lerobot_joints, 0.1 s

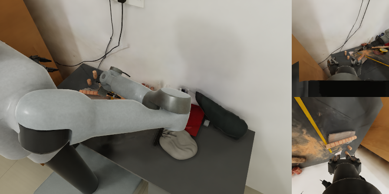R joints 1 56 -72 103 -65 7 -29, 423 131 85, 31 63 -71, -41 76 50, 30. L joints 116 -69 -73 -136 -23 34 32, 296 338 206, 78 -20 -60, -26 -97 -2, 89. Camera -48 -505 898, 51 35 -79, 57 -82 0
{"right_j1.pos": 1.1, "right_j2.pos": 55.7, "right_j3.pos": -71.8, "right_j4.pos": 102.9, "right_j5.pos": -64.6, "right_j6.pos": 7.3, "right_j7.pos": -29.1, "right_grip.pos": 33, "left_j1.pos": 116.4, "left_j2.pos": -69.0, "left_j3.pos": -72.6, "left_j4.pos": -136.1, "left_j5.pos": -22.7, "left_j6.pos": 34.3, "left_j7.pos": 31.9, "left_grip.pos": 100}

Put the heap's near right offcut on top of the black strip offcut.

{"right_j1.pos": -5.3, "right_j2.pos": 48.8, "right_j3.pos": -64.9, "right_j4.pos": 106.4, "right_j5.pos": -47.9, "right_j6.pos": -3.2, "right_j7.pos": -32.8, "right_grip.pos": 33, "left_j1.pos": 116.4, "left_j2.pos": -69.0, "left_j3.pos": -72.6, "left_j4.pos": -136.1, "left_j5.pos": -22.7, "left_j6.pos": 34.3, "left_j7.pos": 31.9, "left_grip.pos": 100}
